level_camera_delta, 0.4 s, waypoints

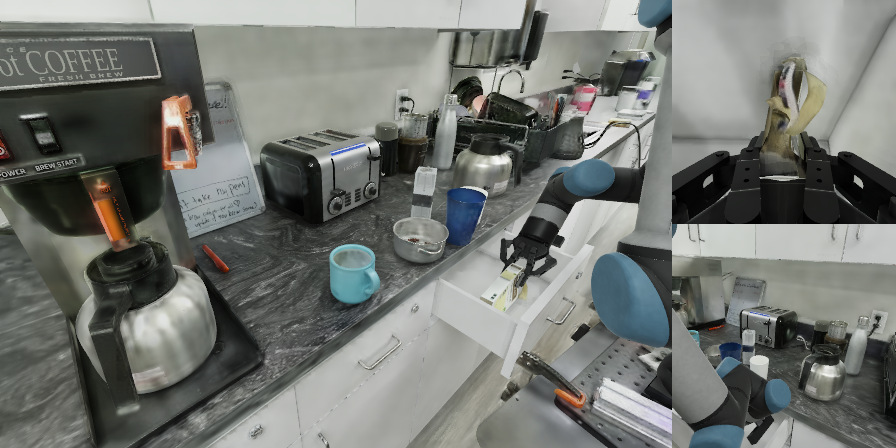R 436 522 643, -51 74 -43, 65 1 -76, 28. Camera 425, -1 49 87, 100 2 0

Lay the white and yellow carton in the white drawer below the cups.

R505508504500500499520
